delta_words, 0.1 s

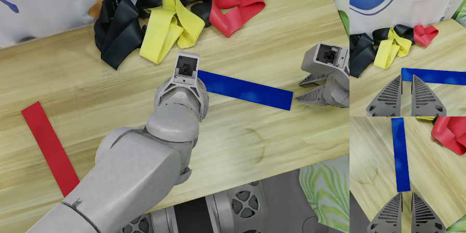R 299 703 168, -14 99 5, 33 -1 94, 28. L 28 698 194, 10 86 50, 98 -1 -18, 27. Base. Camera 763, 0 99 15, 100 0 0

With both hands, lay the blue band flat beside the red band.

R right 0 open 1 L left 12 down 2 away 1 ccw 1 tipleft 1 open 1 B500500500
